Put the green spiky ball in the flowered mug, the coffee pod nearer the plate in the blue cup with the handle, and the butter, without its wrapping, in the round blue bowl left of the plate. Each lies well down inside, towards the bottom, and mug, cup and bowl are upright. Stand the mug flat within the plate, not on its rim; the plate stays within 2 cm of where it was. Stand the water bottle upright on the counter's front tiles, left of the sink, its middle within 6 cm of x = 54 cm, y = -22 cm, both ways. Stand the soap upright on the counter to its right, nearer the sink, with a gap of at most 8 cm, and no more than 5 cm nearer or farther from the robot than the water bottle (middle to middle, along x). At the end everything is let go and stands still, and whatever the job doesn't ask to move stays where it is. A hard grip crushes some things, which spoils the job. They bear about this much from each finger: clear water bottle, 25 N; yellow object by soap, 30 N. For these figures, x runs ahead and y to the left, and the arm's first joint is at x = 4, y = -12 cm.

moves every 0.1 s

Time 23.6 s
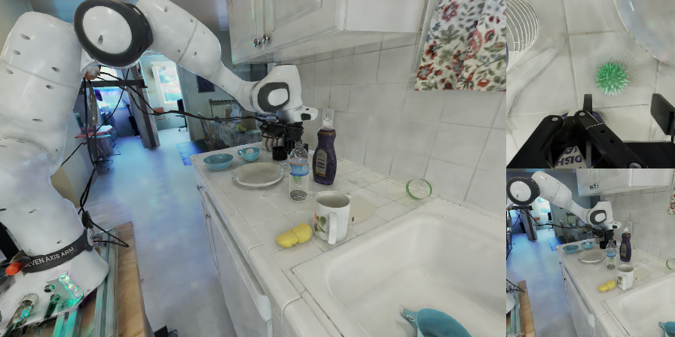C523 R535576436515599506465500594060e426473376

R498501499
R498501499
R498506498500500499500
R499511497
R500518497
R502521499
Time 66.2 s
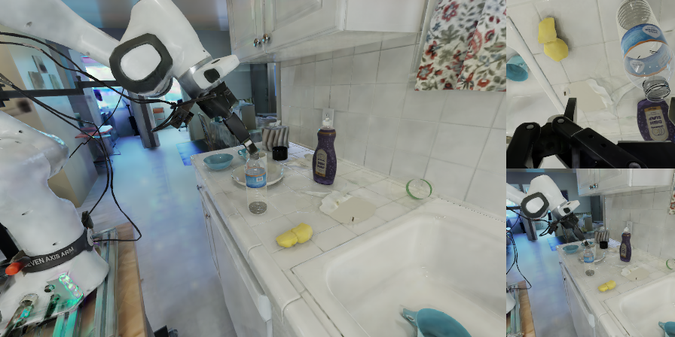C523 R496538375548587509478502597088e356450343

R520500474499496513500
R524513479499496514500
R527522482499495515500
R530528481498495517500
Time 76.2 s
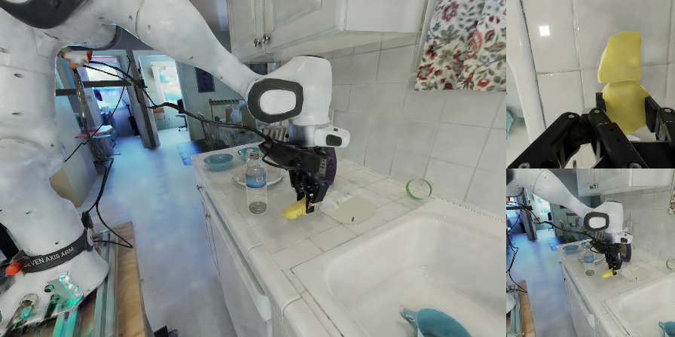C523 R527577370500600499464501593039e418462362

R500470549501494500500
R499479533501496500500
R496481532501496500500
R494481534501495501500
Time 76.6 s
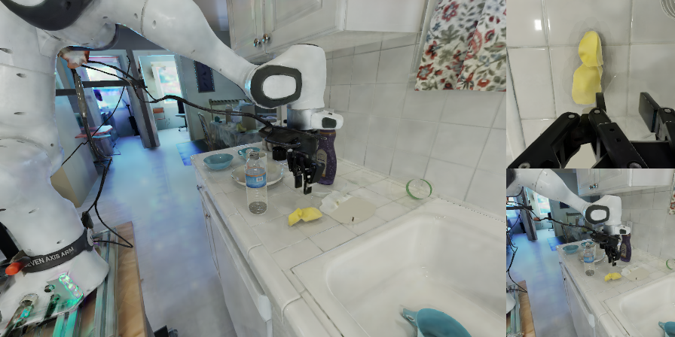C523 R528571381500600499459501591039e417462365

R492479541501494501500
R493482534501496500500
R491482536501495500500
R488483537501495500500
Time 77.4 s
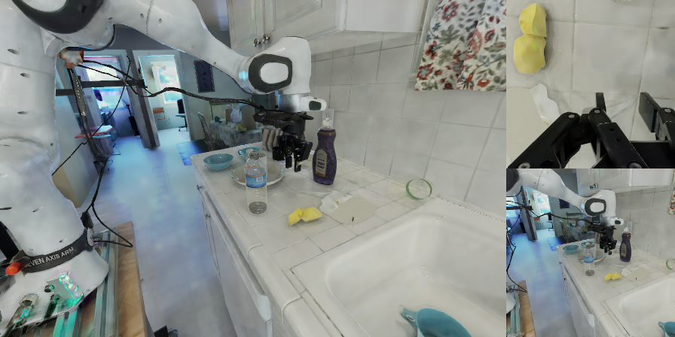C523 R525564403501600499450501587039e415462369

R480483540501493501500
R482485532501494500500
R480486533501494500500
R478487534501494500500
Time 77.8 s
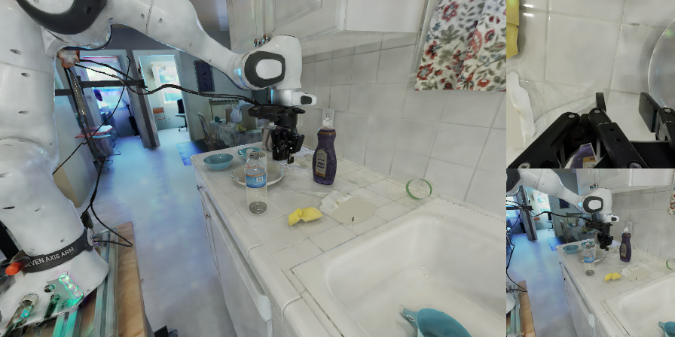C523 R521561414501600499445501583039e414461371

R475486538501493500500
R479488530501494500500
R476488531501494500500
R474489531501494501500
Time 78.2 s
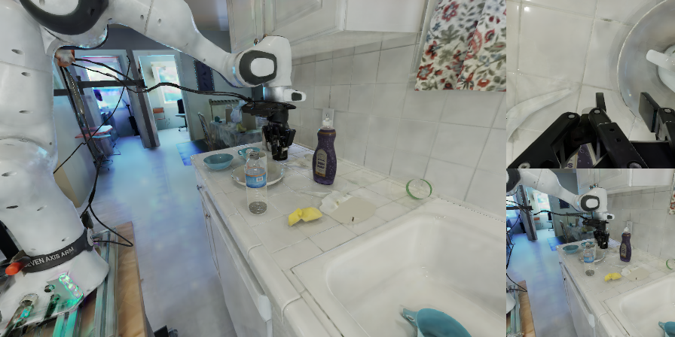C523 R515559424501600500440501580039e412461373

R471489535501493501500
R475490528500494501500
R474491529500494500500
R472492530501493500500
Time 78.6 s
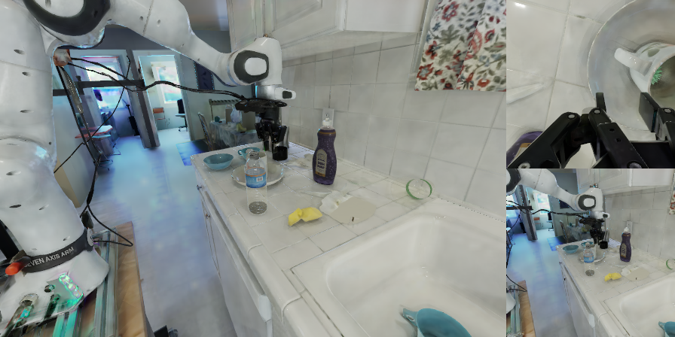C523 R509558434500600499435501576039e410460375

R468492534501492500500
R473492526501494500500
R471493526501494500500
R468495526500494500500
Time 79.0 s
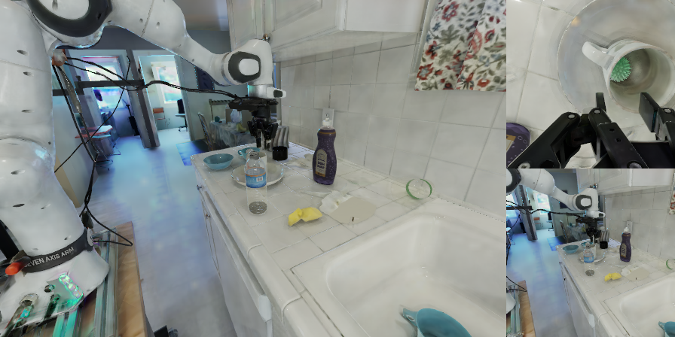C523 R503558444500600500430501572039e408460376

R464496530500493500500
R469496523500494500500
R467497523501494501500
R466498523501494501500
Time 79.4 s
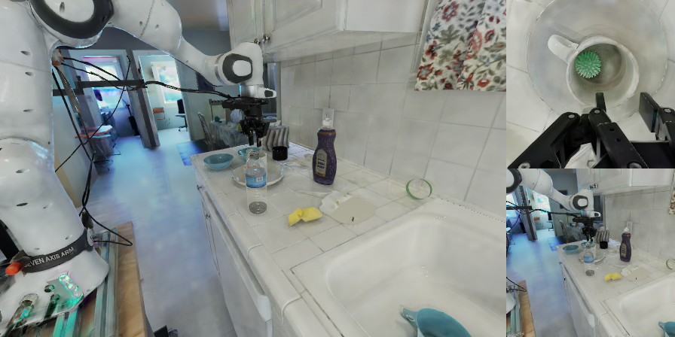C523 R495558453500600499426501567039e406460378

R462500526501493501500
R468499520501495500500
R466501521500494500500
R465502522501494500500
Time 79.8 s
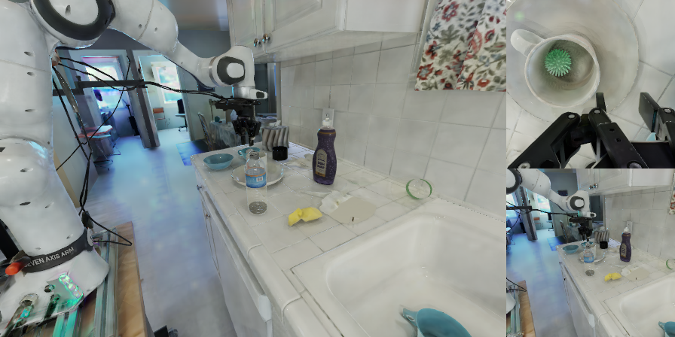C523 R487559461500600499422500563039e405460380

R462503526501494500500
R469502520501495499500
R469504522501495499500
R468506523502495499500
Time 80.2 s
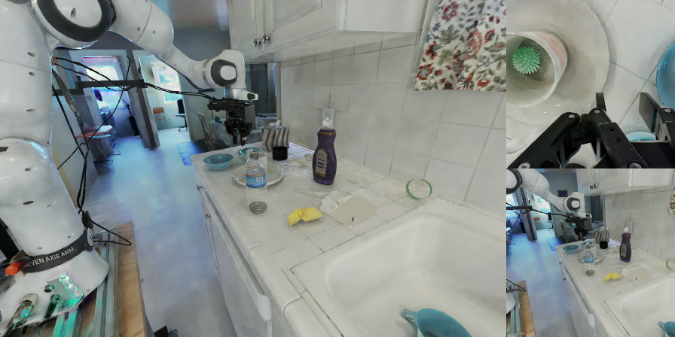C523 R477560468499600498419500559039e403460382

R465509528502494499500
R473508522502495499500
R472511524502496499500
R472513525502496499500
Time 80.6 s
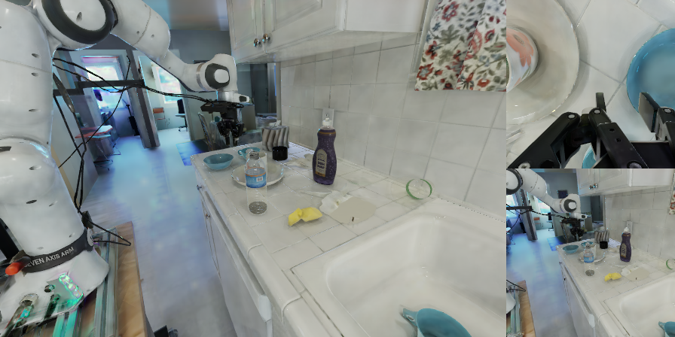C523 R469563475499600498417500555039e402461384

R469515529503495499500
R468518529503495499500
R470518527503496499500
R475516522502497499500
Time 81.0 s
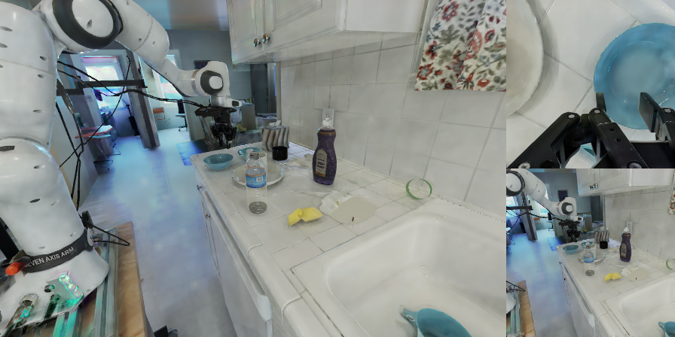C523 R460567483499600498414500552039e401462387

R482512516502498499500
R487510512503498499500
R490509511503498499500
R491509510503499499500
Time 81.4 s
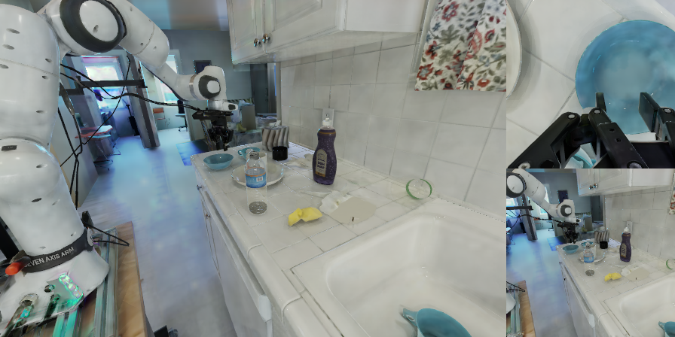C523 R456571486499600497414500550039e401463390

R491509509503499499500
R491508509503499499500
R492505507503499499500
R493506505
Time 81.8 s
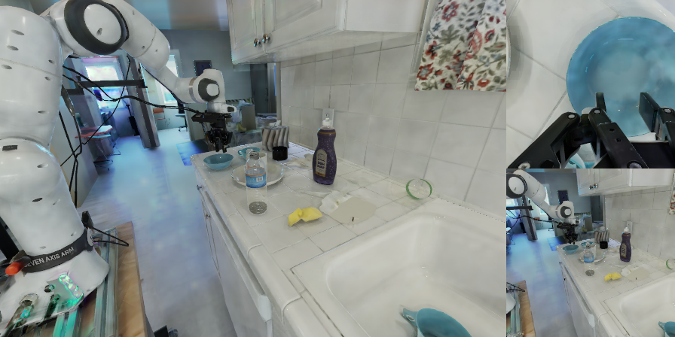C523 R454573488499600498413500550039e401464391

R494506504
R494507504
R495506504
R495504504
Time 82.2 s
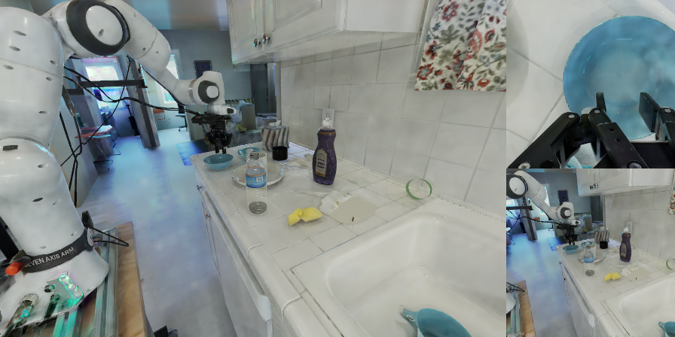C523 R454575488499600498413500550039e401465391

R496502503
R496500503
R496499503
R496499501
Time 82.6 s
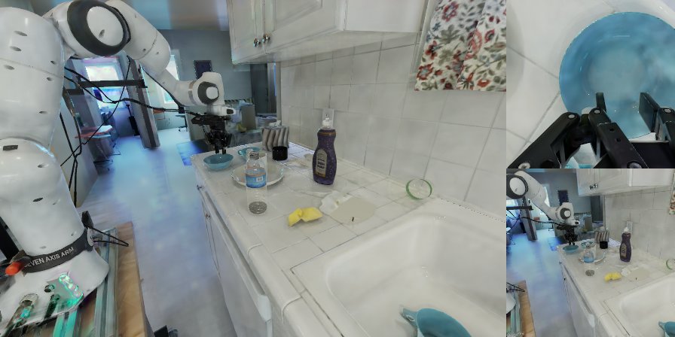C523 R453576489500600499413500550039e401465392

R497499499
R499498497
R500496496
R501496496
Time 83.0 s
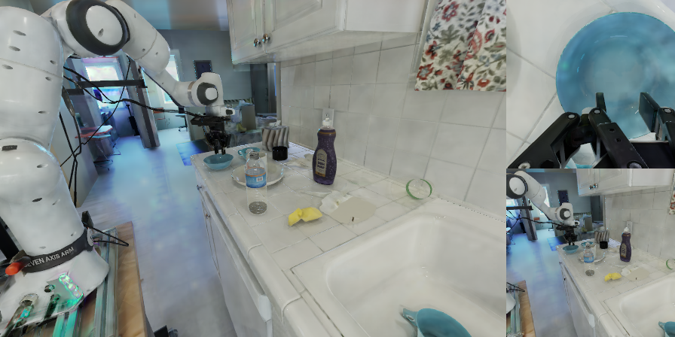C523 R453576489500600500413500550039e401464391

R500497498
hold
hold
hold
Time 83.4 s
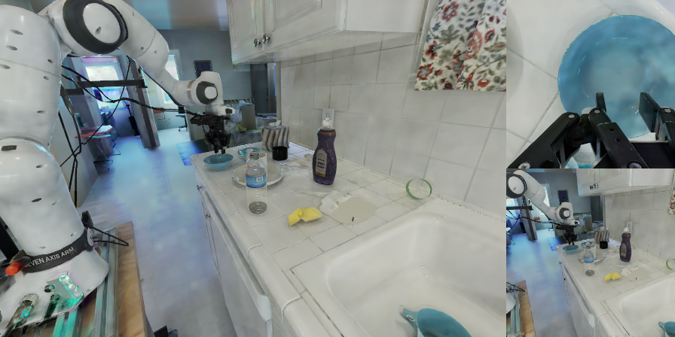C523 R452575489500600500413500550039e401464390

hold
hold
hold
R506498494500500500522
R510494488500501500522
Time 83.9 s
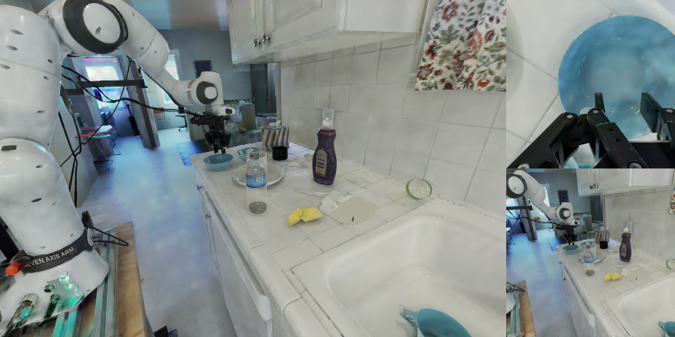C523 R453575488500600500413500550046e401464390

R518488478500502500519
R524482470500503500510
R523479468
R524478464499503501500
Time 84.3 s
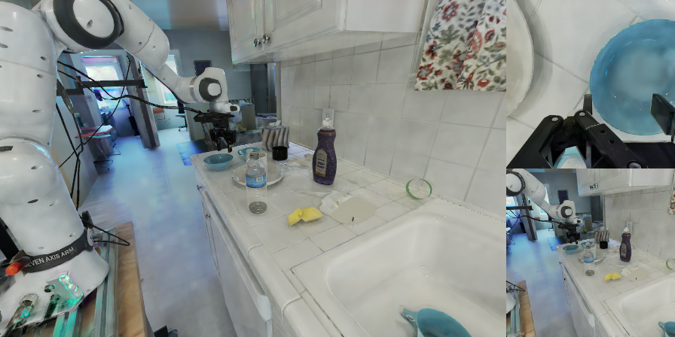C523 R461571482501600501416501554060e401462386

R522478462499504501500
R522477460499504502500
R514482469499503503500
R514483469499503503500
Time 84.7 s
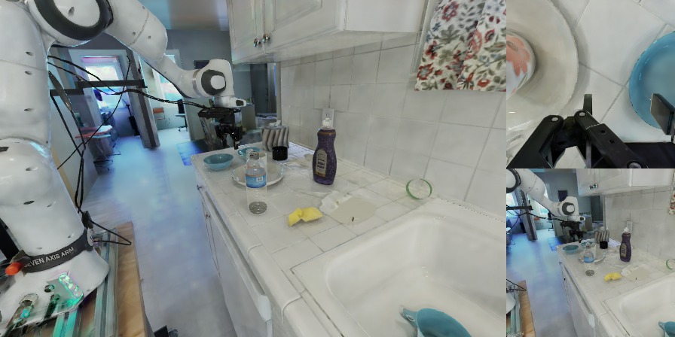C523 R469566472503600500419502558060e400459381

R515484468499504503500
R519484464500505503500
R514487471500504504500
R515487469500505504500
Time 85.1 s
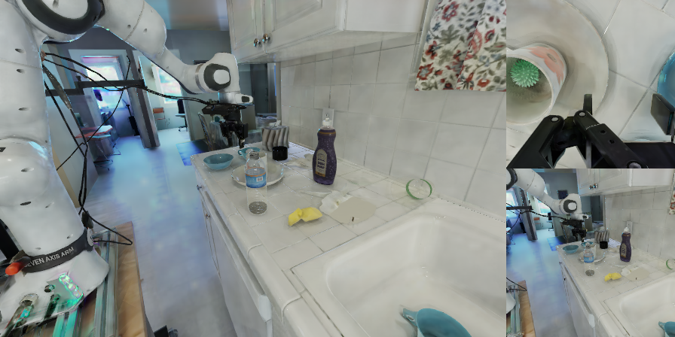C523 R476562464503600500422503563060e400457378

R515488468500505504500
R519488464500506504500
R513490471500504503500
R514491469501505503500
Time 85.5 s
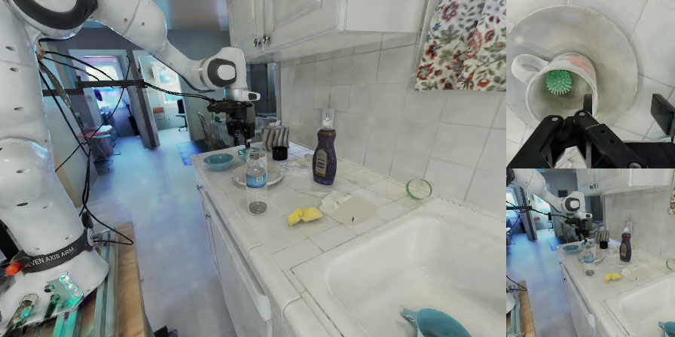C523 R483560454503600499427503568060e400456375

R515492468501506503500
R518493464501507504500
R514494471501505504500
R514495470501505504500
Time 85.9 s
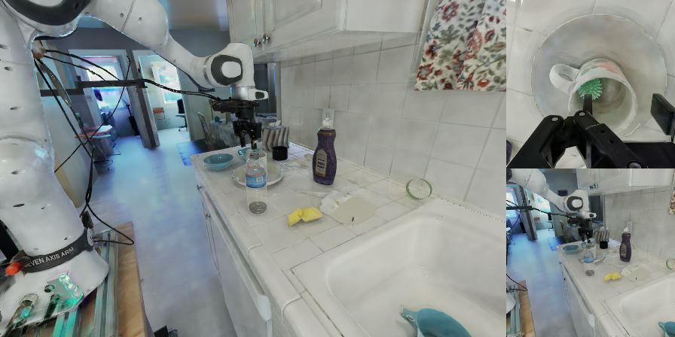C523 R490558445503600499432502574060e401455372

R515497469501506503500
R517498464501507503500
R512497472501505503500
R514499471501505503500
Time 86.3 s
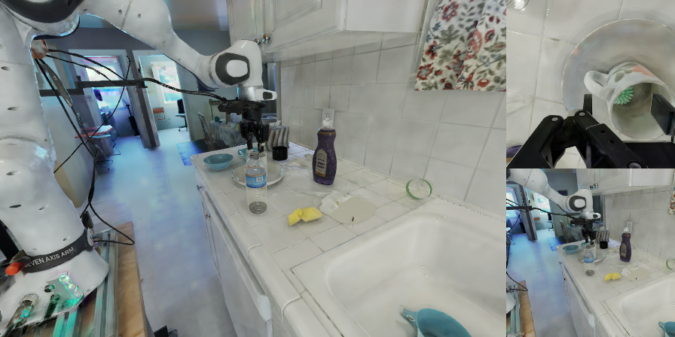C523 R497559435503600499438503579060e402455370

R515500470501506503500
R518501465502507503500
R513501473502505503500
R515503472502505503500
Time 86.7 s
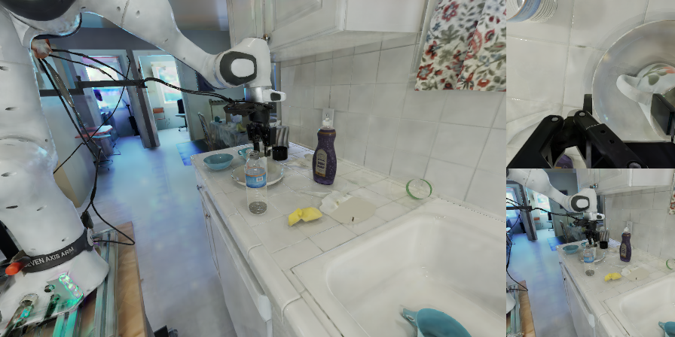C523 R502559425502600498444503583060e403455368

R516505471502506503500
R519506467502507502500
R516506475502505502500
R518508474502505502500
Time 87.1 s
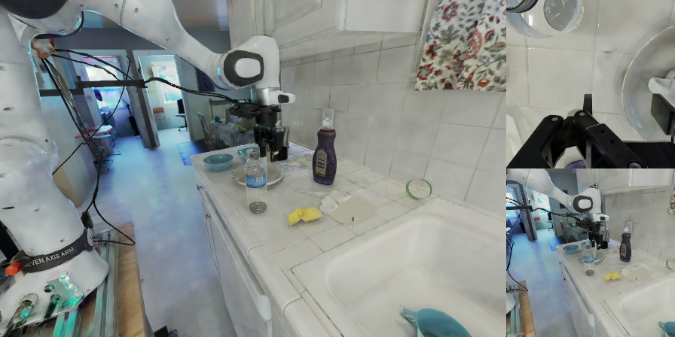C523 R507560414501600498451502587060e404455366

R520510473502505502500
R524512469502506501500
R521510476502504501500
R522510476503504501500
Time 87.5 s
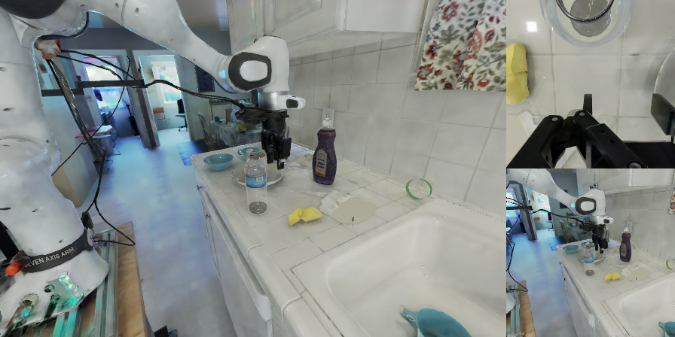C523 R512563404500600497457502590060e406456365

R523510475503505501500
R527511470503505500500
R524509477502504500500
R525510475502504500500
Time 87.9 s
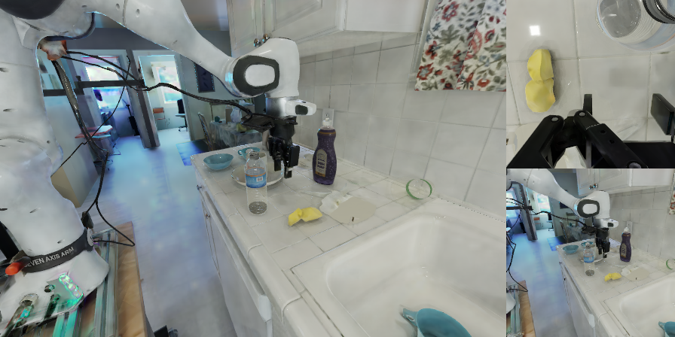C523 R516566394500600498463502593060e409457364

R526511474502504500500
R528512470502504500500
R529513468502504500500
R528513471502503500500
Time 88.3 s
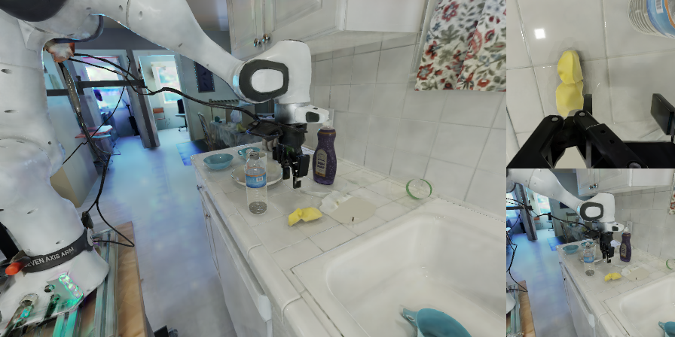C523 R522569383500600498469502595060e412459362

R526511477502502500500
R521509486
R519508490502500500500
R517507493
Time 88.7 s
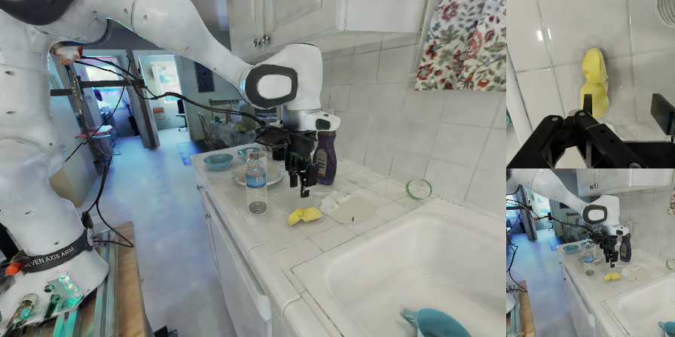C523 R525571377500600498471502596060e415460362

R516506493502500500500
R516506494
R515506495
R514505497
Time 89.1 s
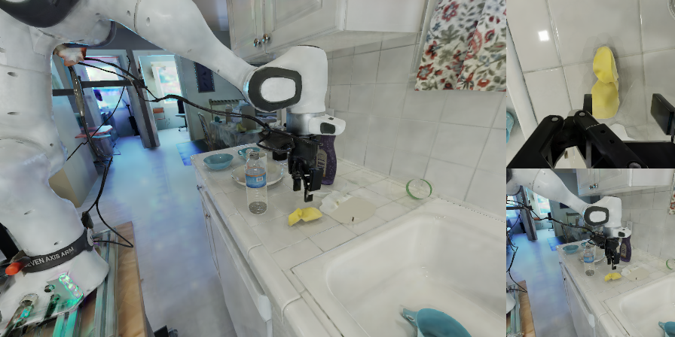C523 R527573374500600498473502596060e417461361

R513506498
R513507499
R512507499
R512506500
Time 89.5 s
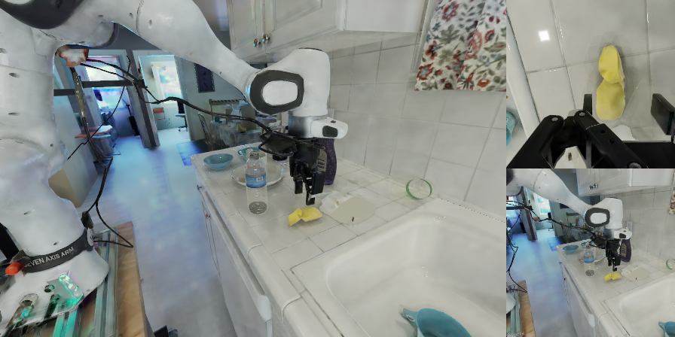C523 R528574372499600498473502596060e418462361

R511504501
R510502503
R510501503
R510501503
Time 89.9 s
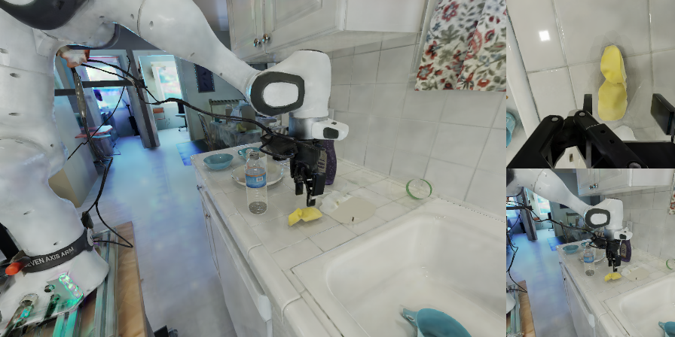C523 R528575372500600498473502596060e419462361

R510501503
R508501503
R506502502
R503501502
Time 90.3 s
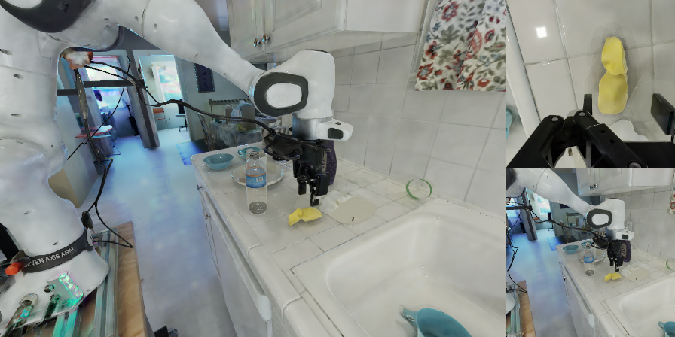C523 R530575372500600500471500596060e420463362

hold
R498499501
R497499501
R497499500
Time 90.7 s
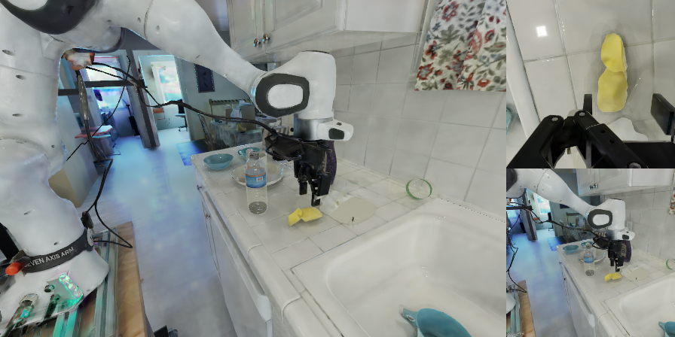C523 R531576373500600500471500596060e421464362

R497499499
R497499499
R497499499
R497499500
R497499500
R497499500
R497499500
R498498500
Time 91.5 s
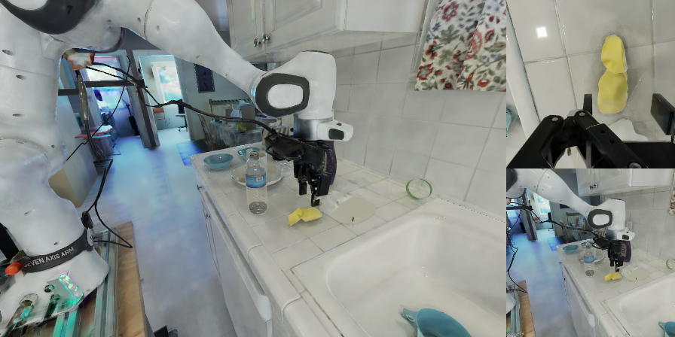C523 R531576373500600500471500596060e421464362

R498498500
R498498500
R499499500
R499499500
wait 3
R501507500
R504514500
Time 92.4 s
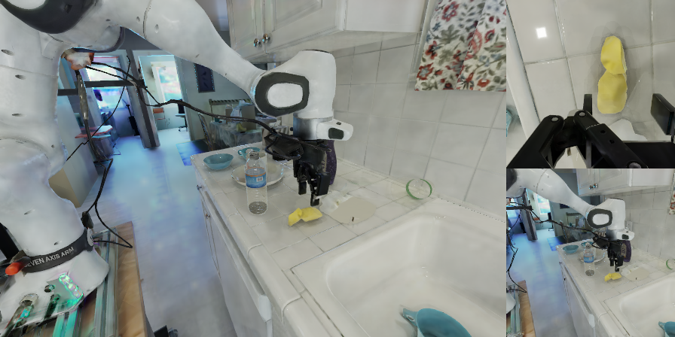C523 R530575373499600500471500596060e421464362

R505523500
R507529501500501500500
R510531501
R512526501
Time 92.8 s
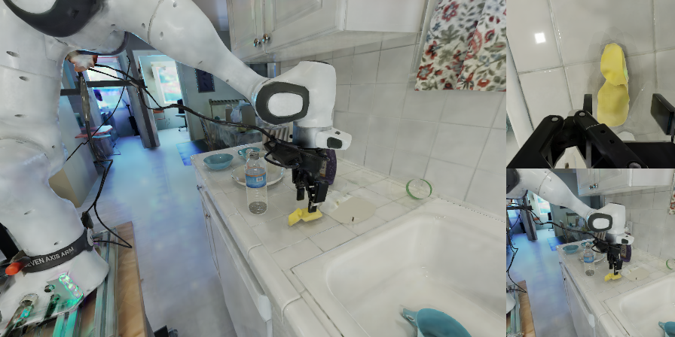C523 R529581373497600499472500596060e422465363

R512523501
R512519501500500497500
R512517501501500497500
R511517501501500497500
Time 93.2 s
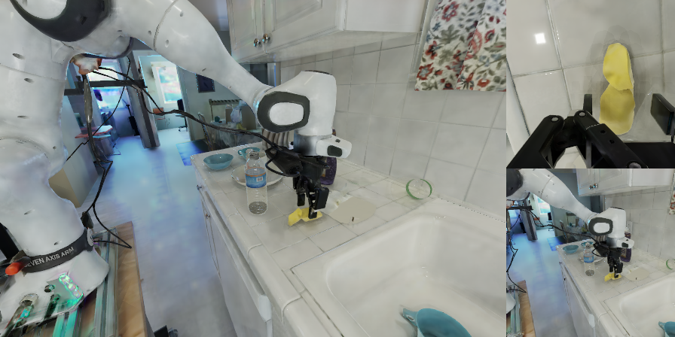C523 R529585373497600499472500596060e424467363

R510516501501500497500
R510516501501500497500
R510517501
R510515501
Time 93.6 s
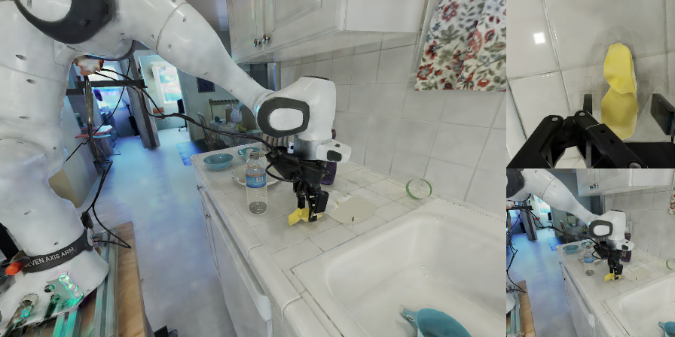C523 R529588373497600499473500596060e425468364

R509512501
R509510501
R509508501
R509507502
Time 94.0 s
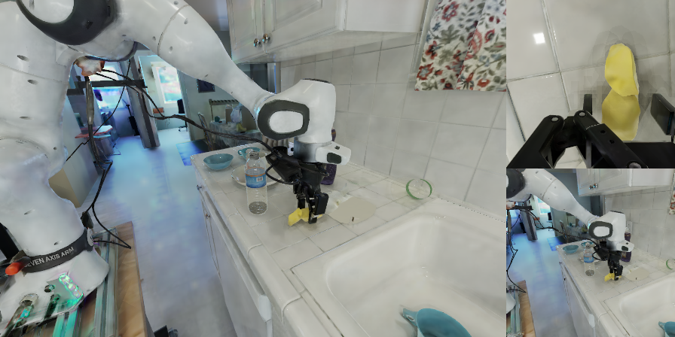C523 R530589372498600499473500596060e426468364

R509507502
R508507501
R506505500
R504503500
